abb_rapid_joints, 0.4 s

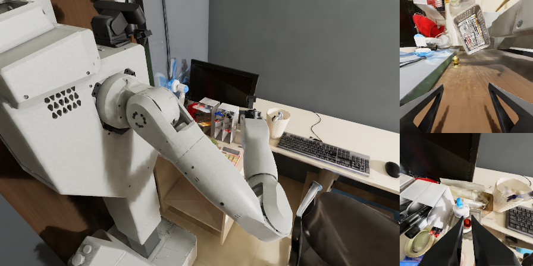R joints 8 -57 4 119 -58 -36 -7, 564 -323 194, 80 29 -53, 34 -94 0, 15. L joints 2 190 -5 -125 97 -10 58, 393 213 489, -1 -3 -100, -100 1 1, 89. Camera -375 -568 832, 68 38 -62, 49 -87 0
T_ROB_R: MoveAbsJ [7.9,-56.8,4.3,118.5,-58.0,-36.4,-6.7], vmax, fine, tool0;
T_ROB_R: g_MoveTo 15.0;
T_ROB_L: MoveAbsJ [1.9,190.3,-4.9,-125.3,96.8,-10.4,57.9], vmax, fine, tool0;
T_ROB_L: g_MoveTo 89.4;

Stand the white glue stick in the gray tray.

T_ROB_R: MoveAbsJ [7.9,-56.8,4.3,118.4,-58.0,-36.4,-6.7], vmax, fine, tool0;
T_ROB_R: g_MoveTo 48.0;
